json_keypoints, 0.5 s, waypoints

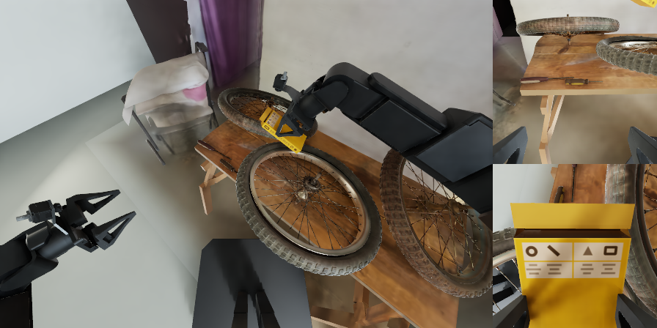R 543 -82 278, 15 46 -87, 89 -44 -8, 62. L 324 333 238, 71 -64 -29, -67 -74 1, 79. Base. Camera 218 24 619, 50 0 -87, 0 -100 0
{"right": {"points": [524.8, -137.7, 383.0, 506.0, -64.0, 281.6, 579.1, -100.5, 274.6]}, "left": {"points": [238.7, 409.6, 272.7, 290.9, 295.7, 238.8, 357.1, 369.4, 237.8]}, "base": [0.0, 0.0, 0.000]}

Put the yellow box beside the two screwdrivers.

{"right": {"points": [548.2, 66.2, 326.4, 555.1, 105.1, 206.7, 620.9, 68.5, 223.5]}, "left": {"points": [238.7, 409.6, 272.7, 290.5, 295.2, 238.8, 357.5, 369.9, 237.8]}}
